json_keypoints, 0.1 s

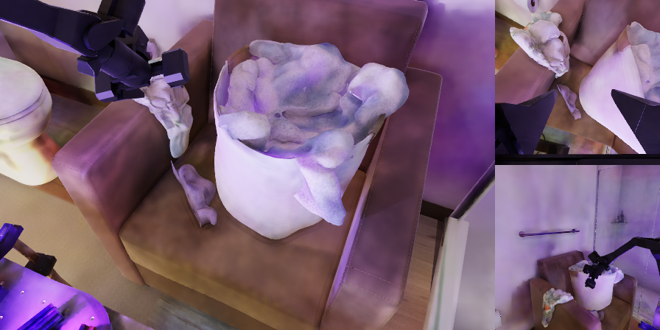R 467 -37 50, 58 -6 -81, 31 -91 29, 86. Camera -29 -418 502, 61 23 -76, 35 -94 0
{"arm": {"points": [397.0, -30.3, 147.0, 450.7, 10.6, 34.5, 483.6, -85.4, 65.2]}}

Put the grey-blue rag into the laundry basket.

{"arm": {"points": [408.0, -38.9, 63.1, 448.8, -6.0, -57.2, 494.0, -94.0, -19.2]}}
